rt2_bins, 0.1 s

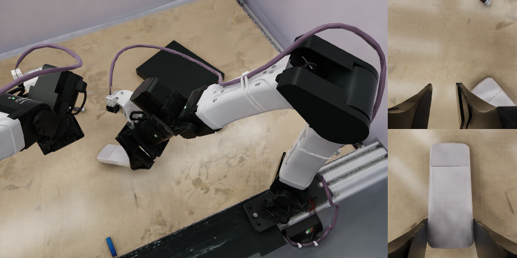R 234 -36 51, 34 62 -71, 68 -68 -27, 54. L 311 108 111, 59 15 -79, 16 -98 -7, 34. Camera -133 -23 731, 48 -20 -86, -41 -91 -1

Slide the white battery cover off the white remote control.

0 128 127 125 125 117 128 221 133 121 122 120 141 143 201
